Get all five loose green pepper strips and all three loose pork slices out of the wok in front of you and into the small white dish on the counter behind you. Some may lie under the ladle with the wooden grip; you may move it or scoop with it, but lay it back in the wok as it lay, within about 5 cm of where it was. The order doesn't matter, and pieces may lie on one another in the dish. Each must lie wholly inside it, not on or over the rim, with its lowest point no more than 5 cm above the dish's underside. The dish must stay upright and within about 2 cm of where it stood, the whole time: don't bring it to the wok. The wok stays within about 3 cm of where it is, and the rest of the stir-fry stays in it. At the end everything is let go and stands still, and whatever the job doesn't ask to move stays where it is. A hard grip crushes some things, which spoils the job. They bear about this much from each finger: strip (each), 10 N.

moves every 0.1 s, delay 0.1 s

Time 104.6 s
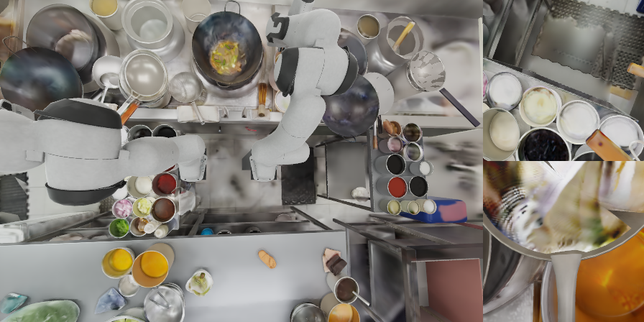C584 R574704431500600505600500499011e559597324 L315668283502598482463518591025e426585263

L499498508500501501500e500500502
L495494528499502504500e498499512
L492488561498505508500e497498527
L491484602496507513500e496497546
L495486643495511517500e495498567
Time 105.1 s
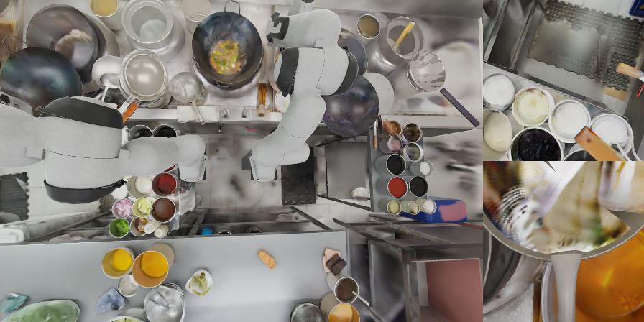C584 R574704431500600505600500499011e559597324 L314666292498598483465516592025e426585266

L497494614495508514500e495499560
L509503637495510515500e497503573
L528515662498513516500e502509583
L523514627499510512500e502509564
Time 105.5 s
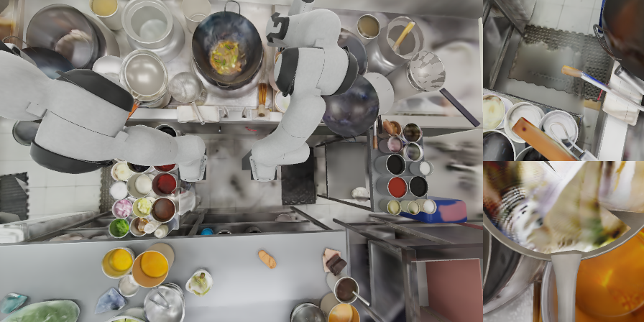C584 R574704431500600505600500499011e559597324 L318662339480596482474513596025e426585283

L551527655501514512500e508515576
L534522604501509509500e506513555
L568536635505513509500e513519565
L550528596504509506500e510515547
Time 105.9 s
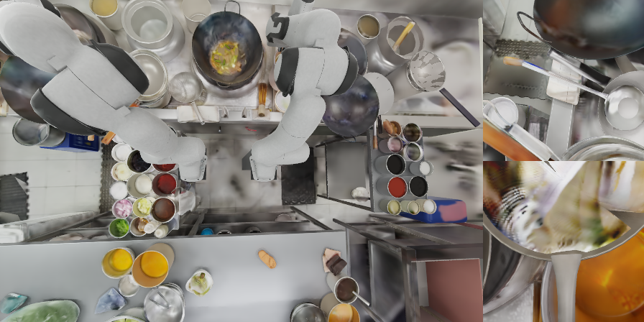C584 R574704431500600505600500499011e559597324 L335670379470594486486510598025e428588301

L594547627507513504500e518524559
L569537591505510503500e514519545
L614558613508513501500e522529556
L582544580506509501500e517523542
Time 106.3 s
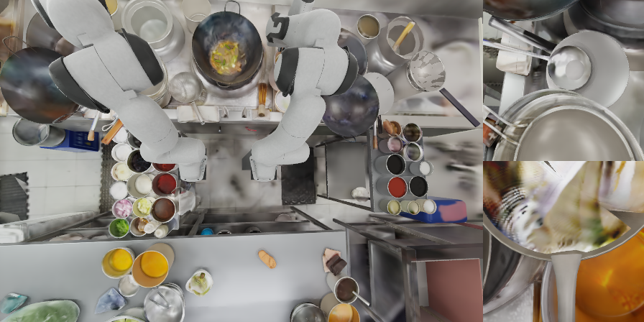C584 R574704431500600505600500499011e559597324 L359681407468595493497506600025e432592313

L628564592508512497500e525532550
L591547564506508498500e519525537
L634565569507510493500e527534543
L594546548506507495500e520526532
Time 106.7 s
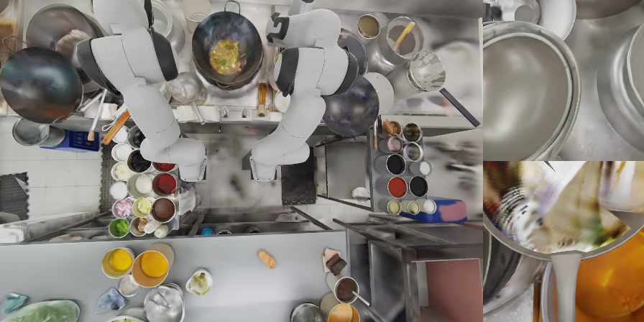C584 R574704431500600505600500499011e559597324 L398700432473596502509500600025e439600327

L632561547506508491500e527534536
L592543533505506494500e520526526
L623554528505506490500e526532529
L640559519505506487500e530536528
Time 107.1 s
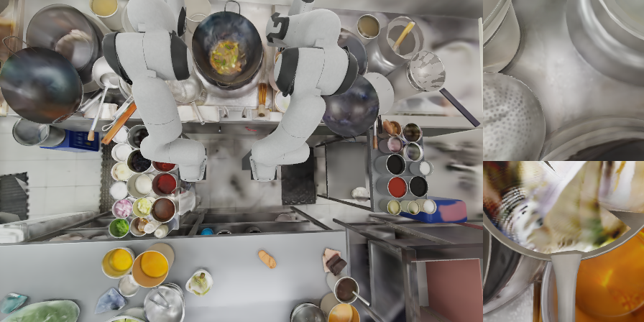C584 R574704431500600505600500499011e559597324 L434716442482598506516497599025e446608335

L608546514504504490500e524529522
L608545506503503490500e525530520
L589537503503502491500e521527517
L568527503503501492500e515521512
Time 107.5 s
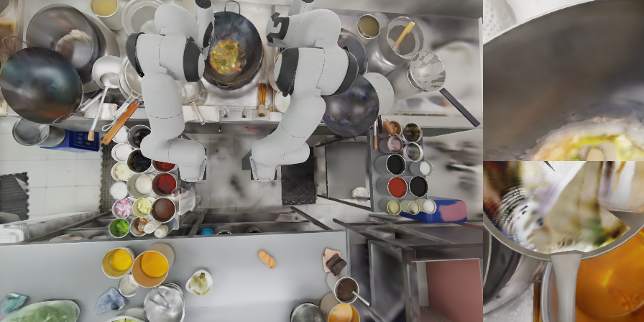C584 R574704431500600505600500499011e559597324 L470730442495600507519494598025e453616341

L541516505503501495500e510514508
L517507507503500498500
L503501509503500499500
L499499509504500500500
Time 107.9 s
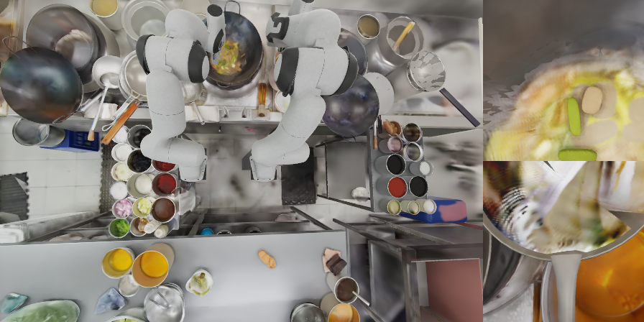C584 R574704431500600505600500499011e559597324 L480734441499600507520493598025e455619343

L499499507503500500500
L500500506503500500500
L500501505
L500502504
